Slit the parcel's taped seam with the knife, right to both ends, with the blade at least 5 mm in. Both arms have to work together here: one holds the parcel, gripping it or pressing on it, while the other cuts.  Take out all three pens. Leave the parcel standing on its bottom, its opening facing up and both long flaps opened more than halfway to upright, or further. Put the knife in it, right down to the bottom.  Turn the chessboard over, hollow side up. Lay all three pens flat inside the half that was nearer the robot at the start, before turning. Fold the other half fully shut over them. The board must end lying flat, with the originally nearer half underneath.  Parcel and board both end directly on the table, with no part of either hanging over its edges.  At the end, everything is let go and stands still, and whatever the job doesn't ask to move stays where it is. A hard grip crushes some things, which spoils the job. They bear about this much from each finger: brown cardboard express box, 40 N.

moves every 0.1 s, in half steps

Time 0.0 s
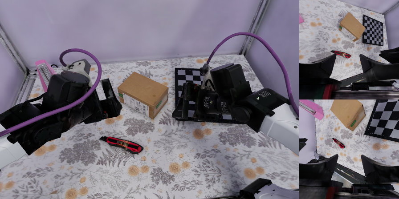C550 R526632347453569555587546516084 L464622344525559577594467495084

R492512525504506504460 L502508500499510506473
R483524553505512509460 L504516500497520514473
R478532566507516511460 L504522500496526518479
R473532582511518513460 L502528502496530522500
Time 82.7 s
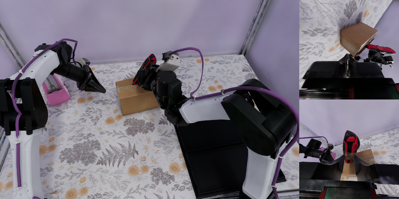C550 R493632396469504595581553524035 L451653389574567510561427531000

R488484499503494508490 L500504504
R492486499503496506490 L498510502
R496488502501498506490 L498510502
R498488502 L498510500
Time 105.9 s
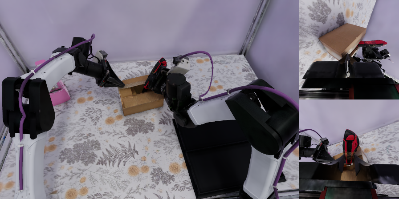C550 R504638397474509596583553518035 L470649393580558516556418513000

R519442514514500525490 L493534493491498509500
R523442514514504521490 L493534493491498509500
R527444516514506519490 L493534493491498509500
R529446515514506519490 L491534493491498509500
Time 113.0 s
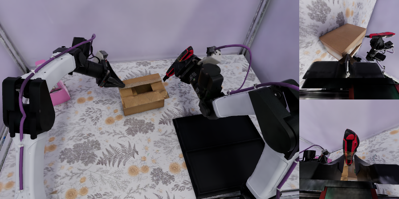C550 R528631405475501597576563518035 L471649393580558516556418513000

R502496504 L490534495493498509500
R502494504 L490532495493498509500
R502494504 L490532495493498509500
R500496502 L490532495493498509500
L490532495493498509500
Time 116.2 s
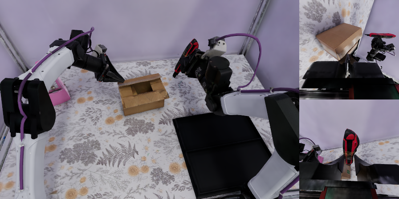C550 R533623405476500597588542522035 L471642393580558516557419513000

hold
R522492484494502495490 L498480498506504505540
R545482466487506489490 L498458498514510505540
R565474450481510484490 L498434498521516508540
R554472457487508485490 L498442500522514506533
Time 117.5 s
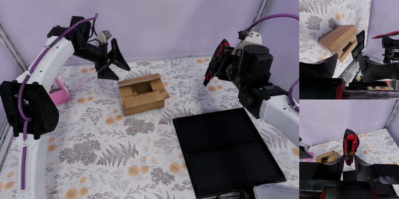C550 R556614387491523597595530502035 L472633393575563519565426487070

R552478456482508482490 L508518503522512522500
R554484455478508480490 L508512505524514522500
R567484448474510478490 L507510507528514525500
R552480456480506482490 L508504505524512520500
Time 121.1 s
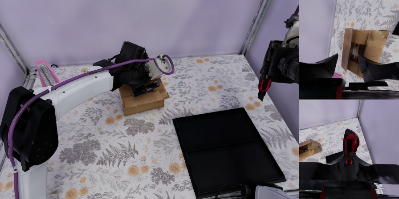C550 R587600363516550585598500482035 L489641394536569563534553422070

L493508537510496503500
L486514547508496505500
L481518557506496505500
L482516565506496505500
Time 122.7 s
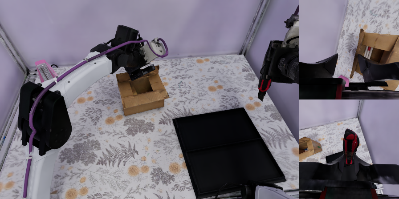C550 R587600363516550585598500482035 L485636411535566566536556425070

L495494510
L500472498
L503452492
L503444486
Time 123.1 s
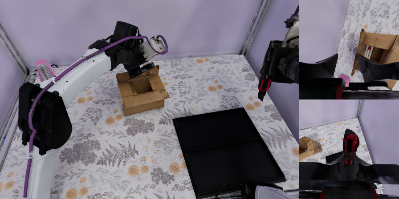C550 R587600363516550585598500482035 L484632410535567566536556425070

L497460484504484500500
L491476485508468497500
L487486483511454491500
L485480485515444487500
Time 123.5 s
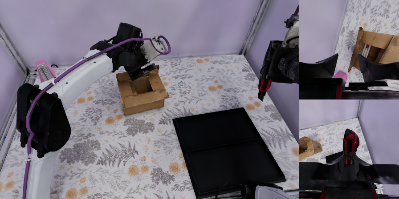C550 R587600363516550585598500482035 L484634406528568568542554428070

L482466496522440484500
L478460502526436482500
L476462502526434482500
L474466500524432482500
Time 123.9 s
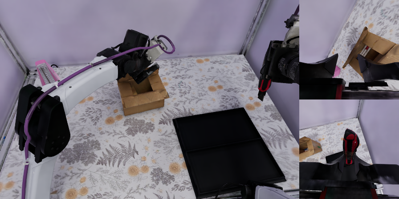C550 R587600363516550585598500482035 L483634404513563576561556444070

L474466498524432482500
L472470494524432482500
L470476493524432484500
L472482494522432484500
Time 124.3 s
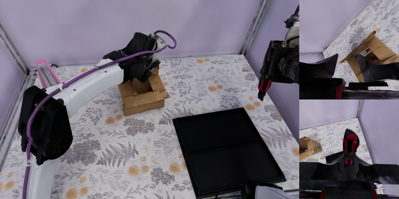C550 R587600363516550585598500482035 L481631402496557582577554467070

L473488492521432486500
L473494492519432488500
L473504490517432489500
L471514487513432493500
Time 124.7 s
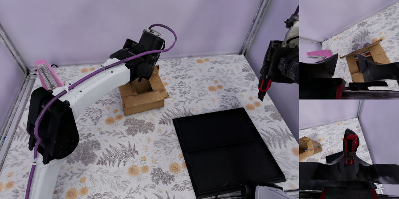C550 R587600363516550585598500482035 L479629401478551583588548494070

L469516483511432493500
L466514479510432495500
L468514479508448501500
L468516479503464506500
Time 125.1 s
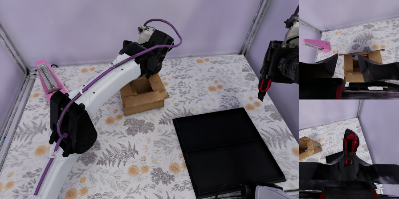C550 R587600363516550585598500482035 L479629401463550578590540517070

L470516479501478512500
L477508486503486512500
L485504493503488512500
L487504493503490512500
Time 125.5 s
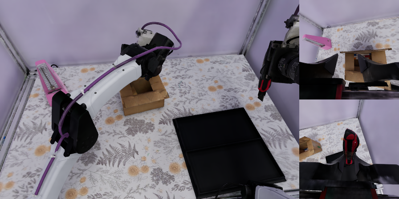C550 R587600363516550585598500482035 L477631398458551575589541521070

L488496497503492510500
L494500499503494508500
L496502502501496506500
hold
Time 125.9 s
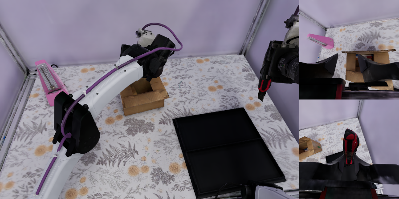C550 R587600363516550585598500482035 L475631398453548574586545525070

hold
hold
L502496500
hold
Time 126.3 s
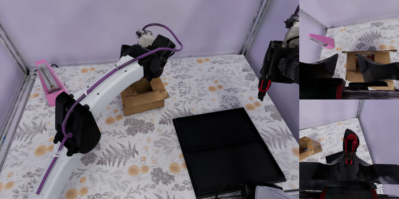C550 R587600363516550585598500482035 L475631398453547574585545526070

hold
hold
L498522500
L494544497500502500500
L490566497
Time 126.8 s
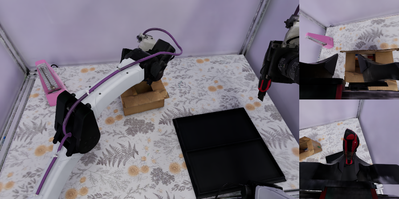C550 R587600363516550585598500482035 L475638397451549572584549524070

L486558497504502500500
L490530503513504493500
L491516507517504489500
L495494508517504491500
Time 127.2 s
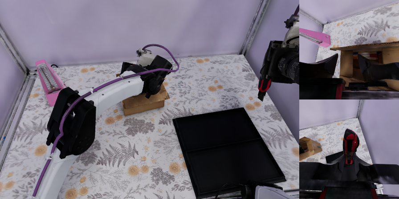C550 R587600363516550585598500482035 L473649396451548573584550523070

L497494506510502495500
L488494501
L474498494
L465498489
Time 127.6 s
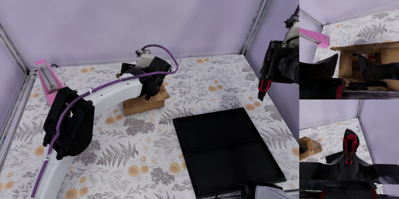C550 R587600363516550585598500482035 L473649396453545576585545526070

L457500486
L457490488496502504500
L461480490494502503500
L465472491494502503500
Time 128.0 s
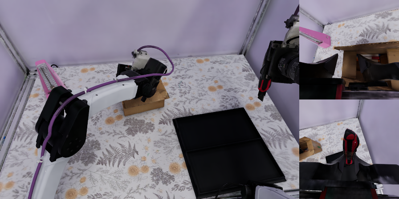C550 R587600363516550585598500482035 L470648395452544576585546526070

L471464489494504501500
L469456489
L469452489
L463454489
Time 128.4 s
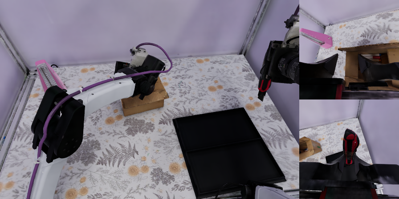C550 R587600363516550585598500482035 L468645395453545576585547525070

L459458486
L455468484
L453472484
L451480484
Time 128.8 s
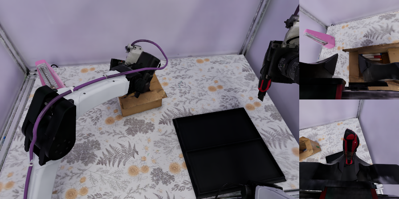C550 R587600363516550585598500482035 L464641393452545575584548525070

L453484486
L455488488
L459490492
L463492493503504494500
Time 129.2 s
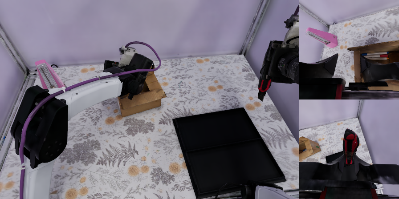C550 R587600363516550585598500482035 L458642391451546574583550524070

L464494495505504494500
L474490498505504494500
L482488500505504494500
L496462504505502494500
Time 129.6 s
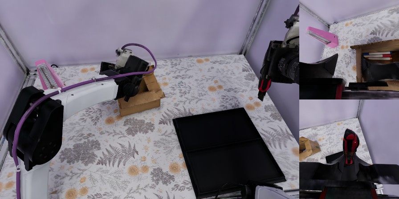C550 R587600363516550585598500482035 L456643391451546574583549524070

L506440505503502494500
L511416507503502494500
L519400508503502492500
L530434505500506480500
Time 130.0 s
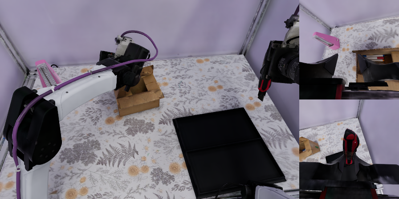C550 R587600363516550585598500482035 L458630393453544576585545527071

L536476499495510469500
L548512498490514459500
L558522499488518451500
L566514506493518443500
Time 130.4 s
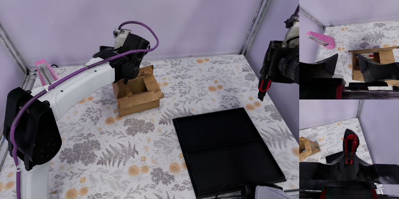C550 R587600363516550585598500482035 L462628394461551577591534523071

L570510508495518439500
L572508508495520439500
L574500509496520437500
L571492512498518436500
